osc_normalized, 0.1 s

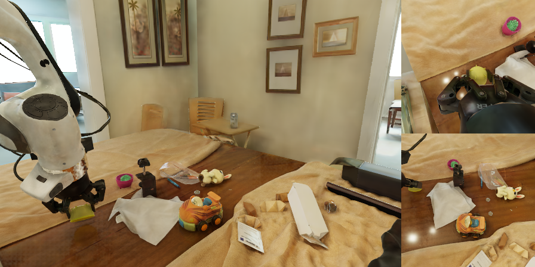R 351 209 43, 18 42 -89, 95 -30 6, 54. Camera 203 -447 417, 63 73 -27, 75 -66 -1

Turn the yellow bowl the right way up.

[-0.002, -0.005, 0.000, -0.107, 0.016, 0.020, 0.68]
